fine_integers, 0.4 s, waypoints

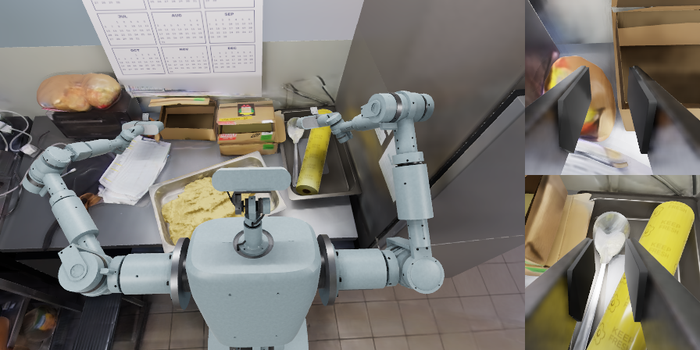R 712 -242 233, 64 11 -76, 17 -98 0, 24. L 829 491 110, 77 -3 -64, -4 -100 0, 30. Camera -198 -9 1271, 52 -2 -85, -2 -100 1
71220,-24194,23333,-28799,-2483,-10577,2447,82927,49131,10971,28296,-535,13313,2990

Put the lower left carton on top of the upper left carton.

71227,-24210,23336,-28800,-2484,-10580,2500,86494,48383,7073,28395,-415,13200,2968
